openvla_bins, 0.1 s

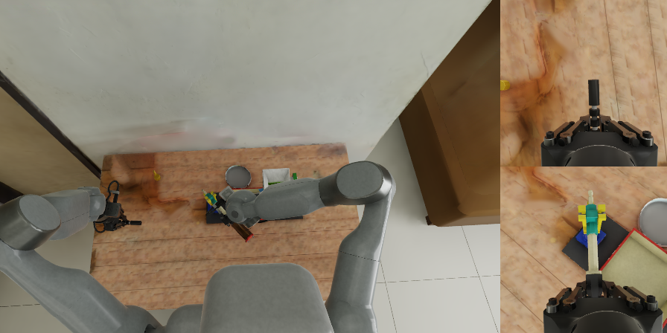R -78 190 1199, -20 26 95, 72 -62 32, 25. L -459 205 1172, 5 34 94, -5 94 -33, 15. Camera 1272, 0 -44 -90

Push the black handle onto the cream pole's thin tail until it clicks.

128 128 128 128 128 128 0 132 122 127 133 132 132 0
